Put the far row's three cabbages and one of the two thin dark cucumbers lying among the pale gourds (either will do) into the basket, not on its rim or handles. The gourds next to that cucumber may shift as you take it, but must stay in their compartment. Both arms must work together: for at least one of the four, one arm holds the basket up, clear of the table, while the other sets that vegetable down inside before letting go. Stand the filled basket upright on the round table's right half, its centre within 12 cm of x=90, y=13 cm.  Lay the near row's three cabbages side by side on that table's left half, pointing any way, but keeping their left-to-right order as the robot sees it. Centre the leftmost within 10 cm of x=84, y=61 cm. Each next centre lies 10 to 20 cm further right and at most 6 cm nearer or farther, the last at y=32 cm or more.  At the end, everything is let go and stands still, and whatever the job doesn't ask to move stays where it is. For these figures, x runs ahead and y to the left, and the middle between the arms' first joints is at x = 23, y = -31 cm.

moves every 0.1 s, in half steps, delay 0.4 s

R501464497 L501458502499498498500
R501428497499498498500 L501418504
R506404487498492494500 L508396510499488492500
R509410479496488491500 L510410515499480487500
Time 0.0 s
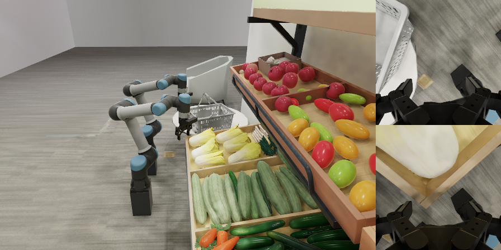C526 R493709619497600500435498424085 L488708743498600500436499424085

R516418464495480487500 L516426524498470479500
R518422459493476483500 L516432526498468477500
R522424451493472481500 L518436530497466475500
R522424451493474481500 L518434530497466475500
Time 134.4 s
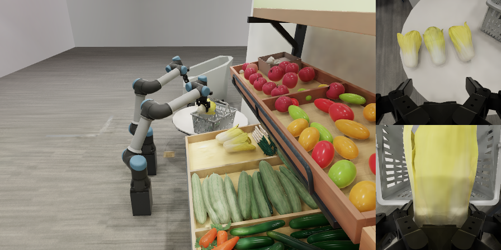C526 R534712746505600506574500433073 L502691878542590509497511401085

R511510517
R511510517
R511510517
R511510517
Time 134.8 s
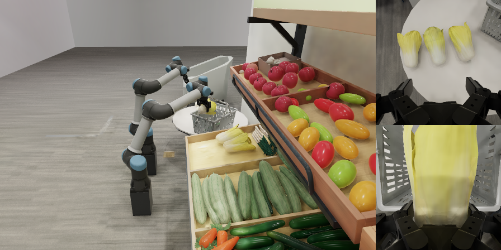C526 R535713749505600506574500433073 L502691878542590509497511401085

R511510517
R508508514
R508510514
R508512514
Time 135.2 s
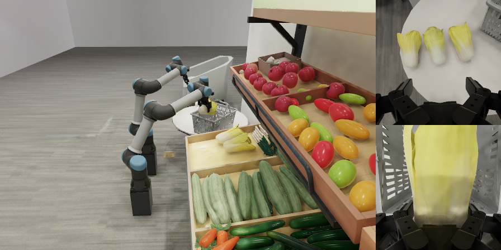C526 R537715752506600507574500433073 L502691878542590509497511401085

R508514516502500499490
R508514516
R508514516
R509514518
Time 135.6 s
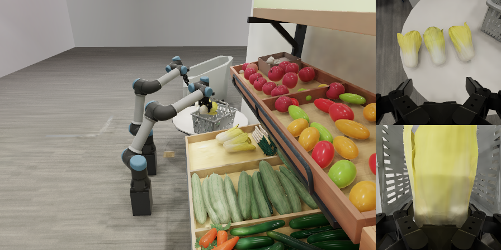C526 R539716755506600507574500433073 L502691878542590509497511401085

R508514516502500499490
R508514516504500499490
R505516513
R505518513506500498490
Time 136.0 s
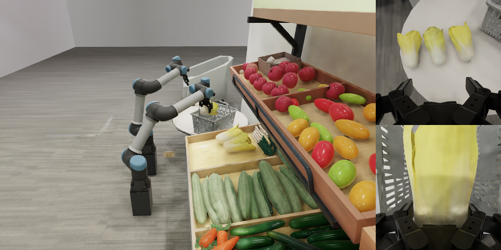C526 R540719757506600507574501433073 L502691878542590509497511401085

R505520513
R505520513506500498490
R504516511
R502518512506500498490
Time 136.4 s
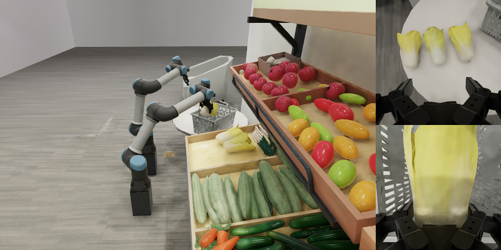C526 R541721760507599509574501433073 L502691878542590509497511401085

R502516512
R502520512506500498490
R502518510506500498490
R502520510506500498490
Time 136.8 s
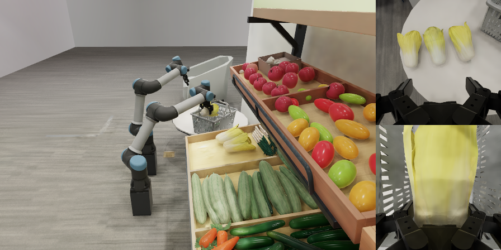C526 R542725762508599512574502433073 L502691878542590509497511401085

R502516510506500498490
R504516509506500498490
R502518510506500498490
R500512506
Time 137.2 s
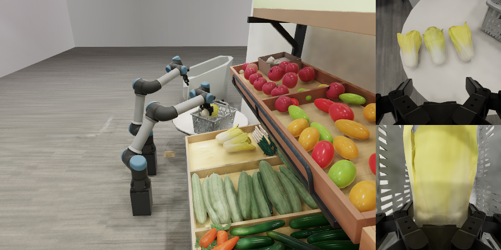C526 R543729764509598515574503433073 L502691878542590509497511401085

R502510506504502499490
R501510508506502500490
R502514510506500500490
R502514510506500500490
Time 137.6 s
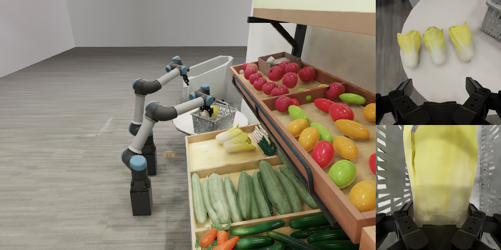C526 R543732766510598518575504433073 L502691878542590509497511401085

R504514509506500498490
R504518509
R504516509506500498490
R503512507
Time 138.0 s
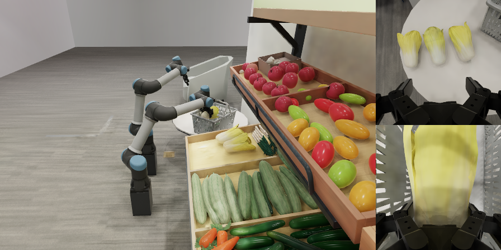C526 R544735768510597521574506433073 L502691878542590509497511401085

R503514507
R504512509504500500490
R504518511
R505520513504502500490
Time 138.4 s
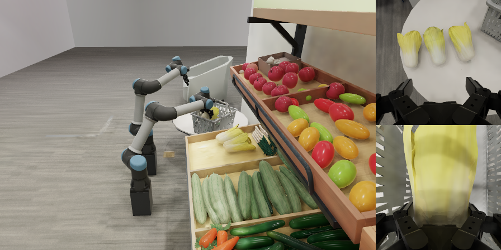C526 R544738770511596524574508433073 L502691878542590509497511401085

R504522511504502499490
R504522511
R502522512504500500490
R502514510
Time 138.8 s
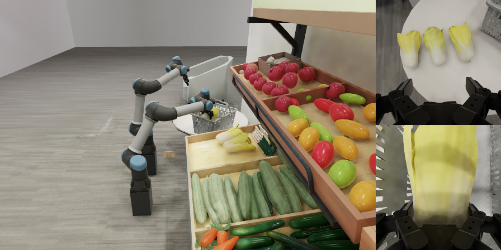C526 R545740772512596526574509434073 L502691878542590509497511401085

R502516512
R504518511503500501490
R507520512
R505518513504500500490
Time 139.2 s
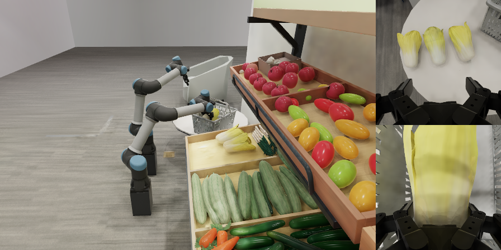C526 R545743774512595528574510433073 L502691878542590509497511401085

R507520512
R506520515504500500490
R506522515
R504516511
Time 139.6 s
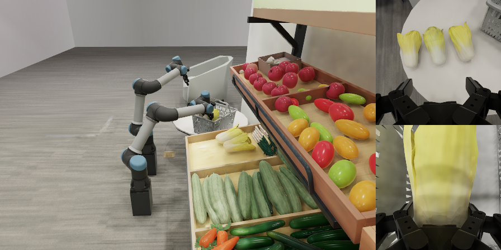C526 R546746776512595530574512434073 L502691878542590509497511401085

R506514510503500501490
R509512512
R513514516
R515514516
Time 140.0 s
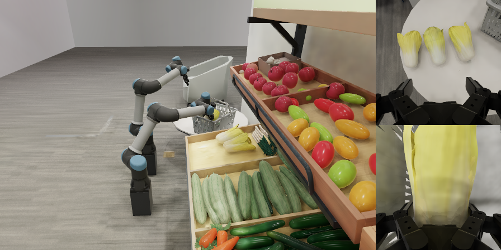C526 R547749778512594532574513434073 L502691878542590509497511401085

R513512516
R510514515501500502490
R510512513
R510514513
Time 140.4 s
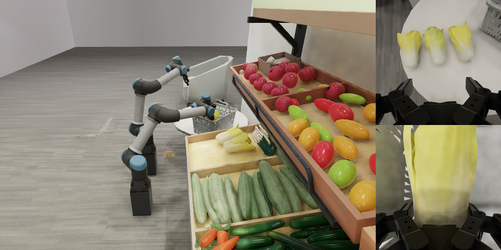C526 R548751780511594533574514434073 L502691878542590509497511401085

R511516511
R507514508
R503512503
R501510502501500502490
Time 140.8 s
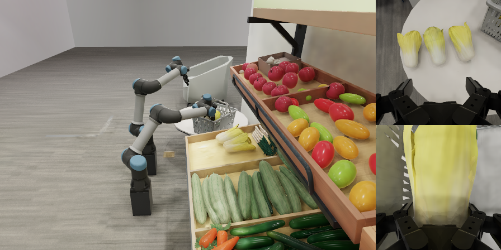C526 R550753783511594533574515434073 L502691878542590509497511401085

R500514500
R500514500499500503490
R502516499
R502514499
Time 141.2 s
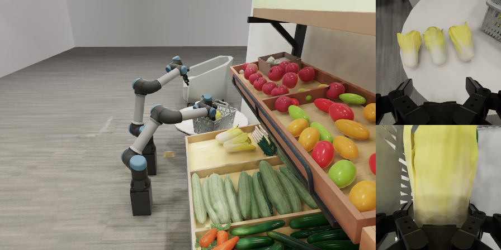C526 R551755784511594533574515434073 L502691878542590509497511401085

R500516500499500503490
R499516498
R499518498
R499518498
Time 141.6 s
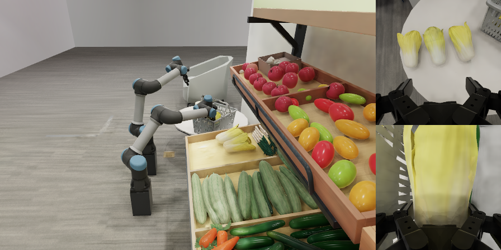C526 R551757784510594533574516434073 L502691878542590509497511401085

R501514497
R501514497496500501490
R499516496
R499518496
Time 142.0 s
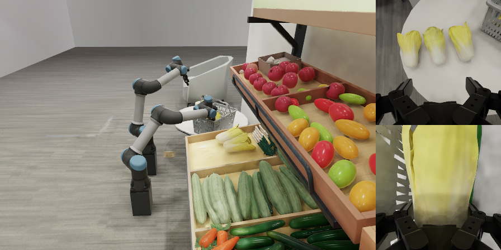C526 R551759784509594533574516434073 L502691878542590509497511401085

R499518496
R501514497
R501516497
R501516497497500503490
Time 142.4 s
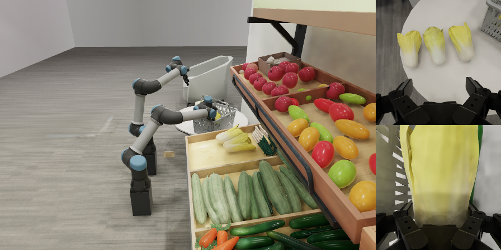C526 R551760784509594532574515434073 L502691878542590509497511401085

R500518496
R500520496
R499522496
R500500500500500500490
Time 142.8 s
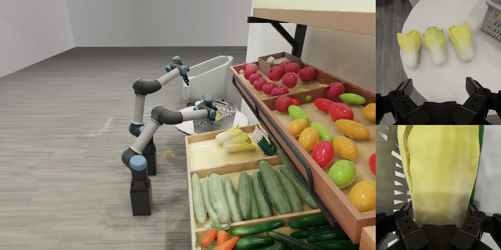C526 R551760784509594532574515434073 L502691878542590509497511401085

hold
hold
R499508498
R499506498
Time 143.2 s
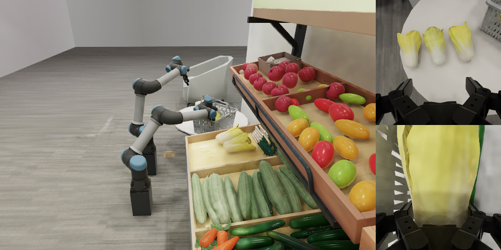C526 R551761784509594532574515434073 L502691878542590509497511401085

R499506498
hold
hold
hold
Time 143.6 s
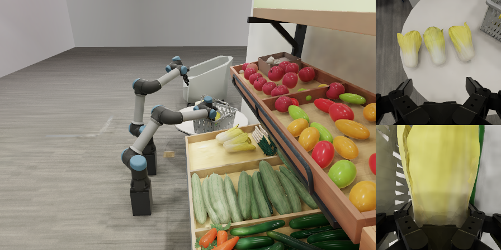C526 R551760784509594532574515434073 L502691878542590509497511401085

hold
R502500499500500500514
R500500500500500500512
R500500500500500500512
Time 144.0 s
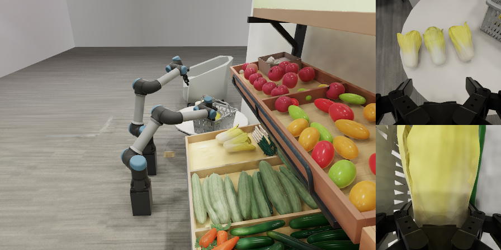C526 R551761784509594532574516434073 L502691878542590509497511401085

R500500500500500500507
hold
hold
hold
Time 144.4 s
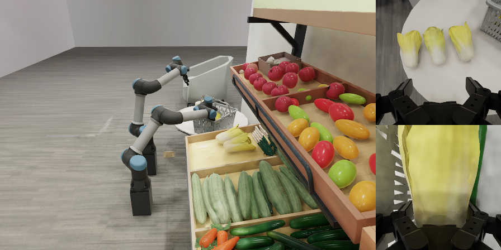C526 R551761784509594532574516434081 L502691878542590509497511401085

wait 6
R496454484
R492412469
R479386441492500495500
R472396427486500491500
R462404414480500486500
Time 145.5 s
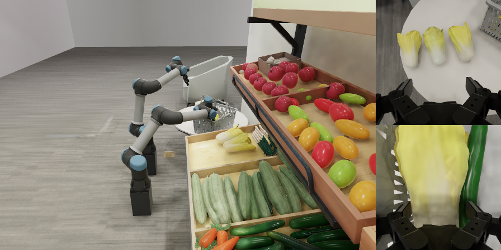C526 R551761784509594532574516434085 L502691878542590509497511401085

R461406412482500488500
R463400416487500490500
R468394422493498494500
R465390428497500499500
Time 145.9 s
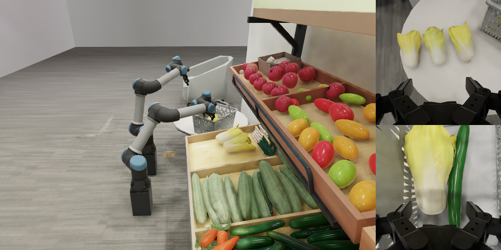C526 R547744774512596526574509433085 L502691878542590509497511401085

R463392426
R450398427502506499500
R443402426503506497500
R434408425503508497500
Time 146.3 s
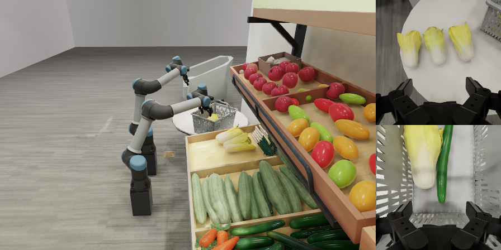C526 R541727759517597519574500433085 L502691878542590509497511401085

R434408423503508497500
R435412420503512497500
R438412419503514497500
R447414413502520495500
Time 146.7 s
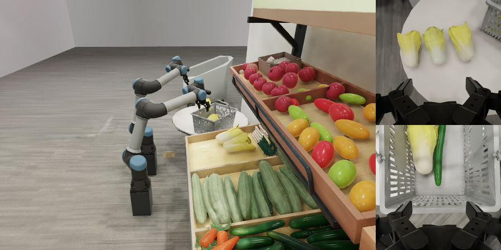C526 R533709746518597519572500431085 L502691878542590509497511401085

R453412411502524495500
R460414404502530495500
R464414402504532494500
R468414401504536494500
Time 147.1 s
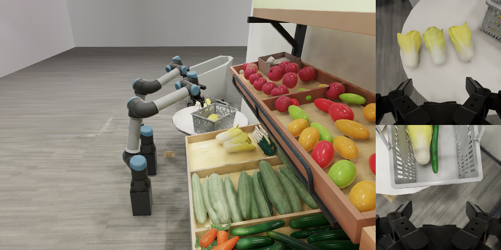C526 R522694733521596519567500426085 L502691878542590509497511401085

R468412401503536492500
R468414401504536494500
R468414401503536492500
R479442435502522495500
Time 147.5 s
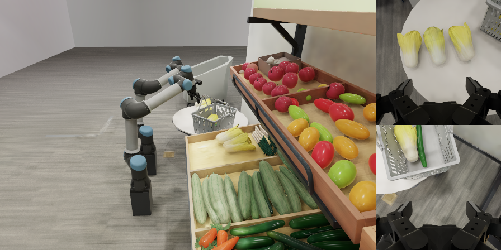C526 R515679716527595516553500415085 L502691878542590509497511401085

R488472470501510497500
R497496497
R497498499
hold
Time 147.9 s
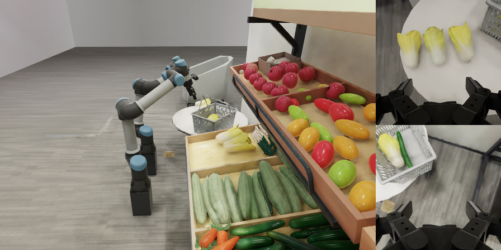C526 R510664699534593512533500406085 L502691878542590509497511401085

hold
hold
hold
hold
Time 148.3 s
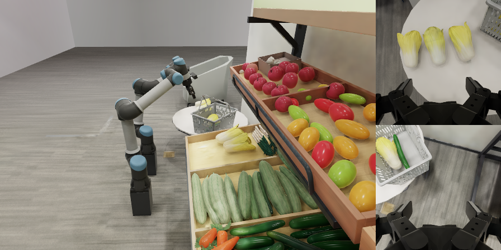C526 R510662697535593511531500405085 L502691878542590509497511401085

R506502493
R526506479
R555512455499500503500
R583518427498502505500
R606524397498502507500
R620528367500502506500
R629530340502500506500
R630532314504502505500
R621532292505502502500
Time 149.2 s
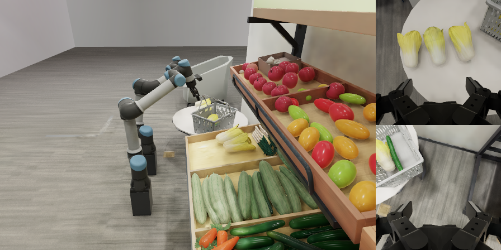C526 R520664688533594510530500405085 L502691878542590509497511401085

R607532272506504500500
R589532259506502498500
R568530257507504495500
R547528261507502495500
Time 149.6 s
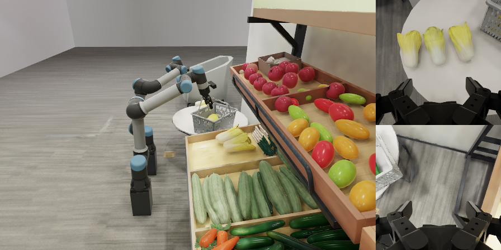C526 R542670658530595512529502404085 L502691878542590509497511401085

R528524274506504493500
R512522298503502492500
R501518330502504493500
R495514371502502493500
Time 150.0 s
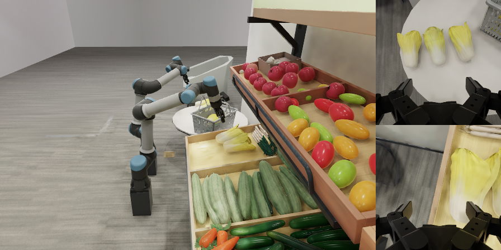C526 R556675616532594515527506404085 L502691878542590509497511401085

R497510420
R499506464
R503504490
R504502499
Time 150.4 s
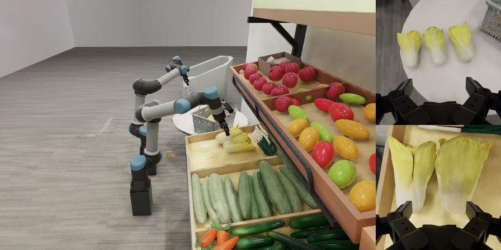C526 R558678581536592516525507403085 L502691878542590509497511401085

R504502499
hold
hold
hold
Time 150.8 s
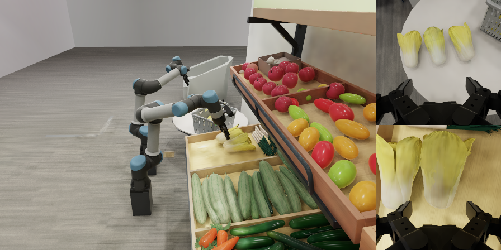C526 R558679574538591516525507403085 L502691878542590509497511401085

R503508501500502500500
R505514502
R506520504500506500500
R507518506
R504518505500506500500
R504518505
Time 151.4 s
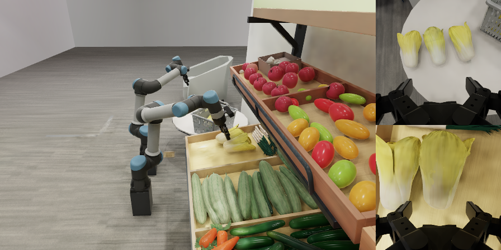C526 R558680574537591516524507403085 L502691878542590509497511401085

R504518505500506500500
R507518506
R505518507500506500500
R504516505
